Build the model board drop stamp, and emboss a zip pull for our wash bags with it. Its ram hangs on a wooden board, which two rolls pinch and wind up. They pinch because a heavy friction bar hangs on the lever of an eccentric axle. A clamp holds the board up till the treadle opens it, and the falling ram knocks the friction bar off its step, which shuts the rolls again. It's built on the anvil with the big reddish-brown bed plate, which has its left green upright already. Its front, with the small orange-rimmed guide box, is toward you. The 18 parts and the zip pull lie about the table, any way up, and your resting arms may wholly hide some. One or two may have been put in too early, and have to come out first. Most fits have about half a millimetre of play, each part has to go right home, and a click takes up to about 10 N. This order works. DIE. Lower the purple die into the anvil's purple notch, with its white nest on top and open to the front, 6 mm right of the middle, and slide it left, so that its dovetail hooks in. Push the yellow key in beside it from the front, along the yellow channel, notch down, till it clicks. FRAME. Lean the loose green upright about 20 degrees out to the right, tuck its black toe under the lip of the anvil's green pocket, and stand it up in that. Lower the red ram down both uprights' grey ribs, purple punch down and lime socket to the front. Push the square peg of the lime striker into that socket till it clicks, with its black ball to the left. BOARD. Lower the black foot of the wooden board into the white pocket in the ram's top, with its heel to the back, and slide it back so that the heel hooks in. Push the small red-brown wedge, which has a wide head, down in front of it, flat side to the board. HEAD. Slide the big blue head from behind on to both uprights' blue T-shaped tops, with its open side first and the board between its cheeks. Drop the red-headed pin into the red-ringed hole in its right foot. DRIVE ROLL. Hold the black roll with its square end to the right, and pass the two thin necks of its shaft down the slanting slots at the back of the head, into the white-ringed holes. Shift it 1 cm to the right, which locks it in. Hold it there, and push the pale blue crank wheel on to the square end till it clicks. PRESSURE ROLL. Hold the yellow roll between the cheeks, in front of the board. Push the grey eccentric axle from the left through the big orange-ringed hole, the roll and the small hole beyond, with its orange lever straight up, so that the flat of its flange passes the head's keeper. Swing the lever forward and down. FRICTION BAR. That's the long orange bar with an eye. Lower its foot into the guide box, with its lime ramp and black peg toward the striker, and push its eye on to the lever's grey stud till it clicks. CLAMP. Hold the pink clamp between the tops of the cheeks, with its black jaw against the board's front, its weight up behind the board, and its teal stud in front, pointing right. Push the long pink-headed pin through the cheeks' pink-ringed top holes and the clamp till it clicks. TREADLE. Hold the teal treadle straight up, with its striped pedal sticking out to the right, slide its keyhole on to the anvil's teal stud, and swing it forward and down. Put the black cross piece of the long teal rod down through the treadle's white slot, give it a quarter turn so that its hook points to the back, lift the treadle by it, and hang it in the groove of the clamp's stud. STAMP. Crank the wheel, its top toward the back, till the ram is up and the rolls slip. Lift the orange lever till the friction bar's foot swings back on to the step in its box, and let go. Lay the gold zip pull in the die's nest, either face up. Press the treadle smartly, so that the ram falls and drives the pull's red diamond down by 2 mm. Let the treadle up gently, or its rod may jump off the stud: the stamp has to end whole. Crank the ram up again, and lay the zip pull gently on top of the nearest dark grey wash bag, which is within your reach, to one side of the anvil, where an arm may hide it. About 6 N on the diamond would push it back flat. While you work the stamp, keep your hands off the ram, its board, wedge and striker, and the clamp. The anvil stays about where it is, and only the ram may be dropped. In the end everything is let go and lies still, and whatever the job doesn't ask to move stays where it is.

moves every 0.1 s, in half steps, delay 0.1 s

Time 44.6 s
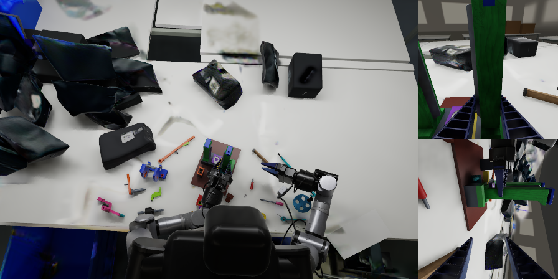C568 R565795338411530535473405514051e600767251 L525797349534499594594499465035e442774264

Le499496509
hold
hold
hold
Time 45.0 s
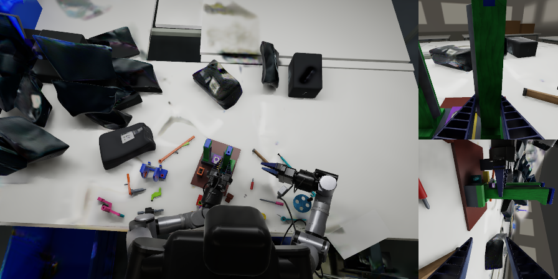C568 R565795338411530535473405514051e600767251 L525797349535499594594499465035e441774265

L499500502498500499514
L499500502498500499512
L500500500500500500510
L496498502
L496498502
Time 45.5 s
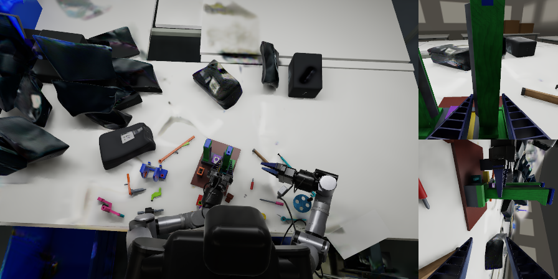C568 R565795338411530535473405514051e600767251 L526797349535500594594498465045e441773265

hold
L495500492
L492500483
R489502498503494495500 L493500474
R479504496505490489500 L492498471498502499500
R462504492508482481500 L481496474
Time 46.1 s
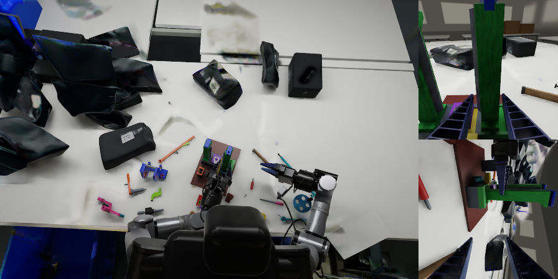C568 R564796337411532533471405513051e600767251 L524796346535499594594498465045e439773263

R453504488510476478500 L469494478497500501500
R439506484511470472500 L458492487
R432510480515466467500 L454488494
R427508476517462466521e505492518 L451488499
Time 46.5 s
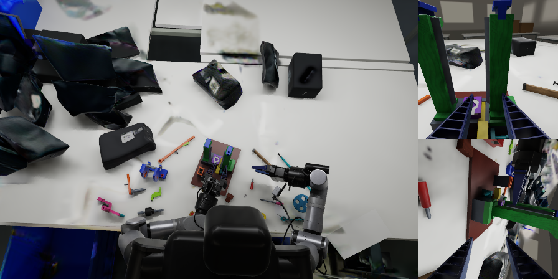C568 R554798334414546520453412501051e599766253 L517795342535500593593499465045e432772261

R429508473517462466521e505490518 L452486497498498499500
R432510472519464467512 L451488499
R431510470521464468500 L452486500
R434510466522462469500 L453486505498498499500
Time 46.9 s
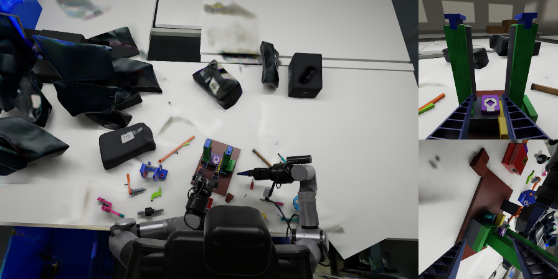C568 R540802328424565505436427476071e599765256 L507792342535501594594499465045e423768260

R433508464521462471500 L457484508
R435508460523462472500 L456482512
R436508459525462473500 L457482515
R439508455526462474500 L457482515
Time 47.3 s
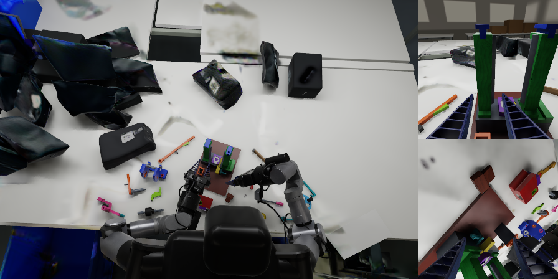C568 R528805321440580499432448449071e597765260 L498789344534501594594498466045e415763259

R440508453527462477500e497492519 L458482513e468476491
R445506450528460480500e500492519 L457482515e469476489
R450508448529460478500 L457482515
R449506446529460481500 L460478522502500501500
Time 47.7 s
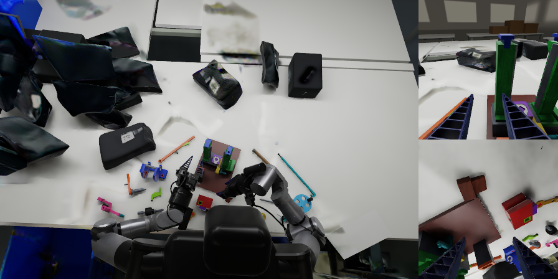C568 R517807311455589500442471424071e595765263 L489785348534501594594498466045e409758259

R449504443530460484500 L464478526
R460502448526464486500 L468478527
R466502454522468488500e494492520 L475478524503500499500
R477504469517478492500e501488520 L485484516
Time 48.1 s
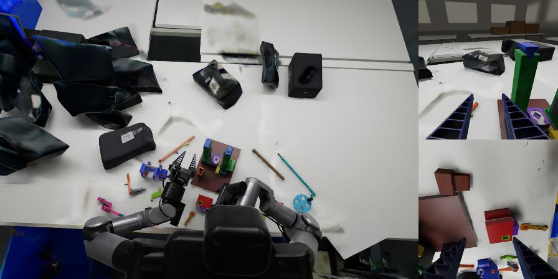C568 R509809300465594508462493408071e592765265 L482781352534501594594499466045e404752260

R485504479510484495500 L488490511
R494502491506492499500 L494496506
R496498499 L498498503
R497496501
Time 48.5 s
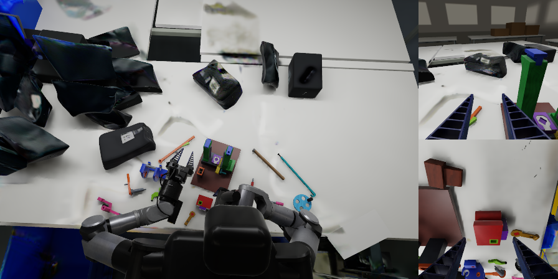C568 R507810297468594510471500404071e592764267 L480779354534500594594499466045e402750260

hold
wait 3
R493512503
R491524506
R492528505498502499500
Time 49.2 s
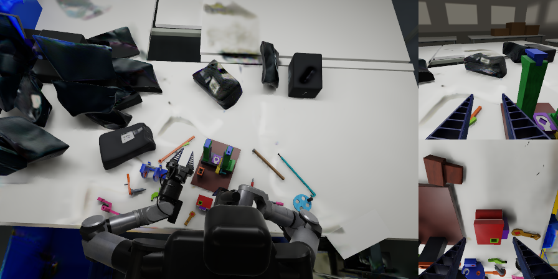C568 R506811297467594511471501404071e592764267 L480779354534500594594499466045e402750260

R493522503
R494518501
R496516502
R497510501
